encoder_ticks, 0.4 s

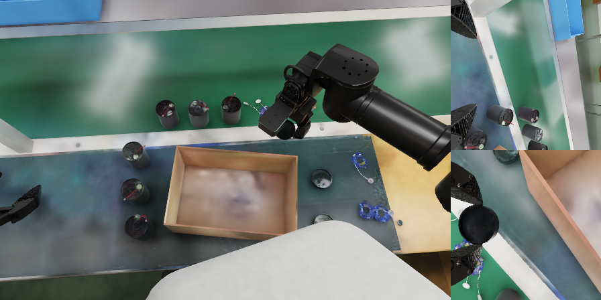R joints -67 -33 77 -76 22 -4 82, 512 -165 94, 0 -1 -100, 70 72 -1, 59. L joints 13 17 46 -132 -19 56 -80, 371 463 218, 75 -26 -60, -35 -94 -2, 92. Camera 148 28 861, 38 -2 -93, -7 -100 0
1285,1667,2927,1180,2296,2005,2983,59,2194,2236,2576,546,1837,2682,1139,92

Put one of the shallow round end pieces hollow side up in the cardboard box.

1264,1662,2925,1140,2289,1982,3012,52,2194,2236,2576,546,1837,2682,1139,92
